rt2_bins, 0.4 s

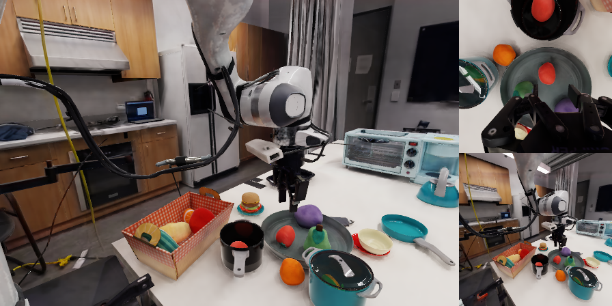R 583 21 133, 0 0 -100, 39 92 0, 55. Camera 117 -318 433, 60 75 -26, 78 -63 -3

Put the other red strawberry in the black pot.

0 128 128 100 128 129 128 82
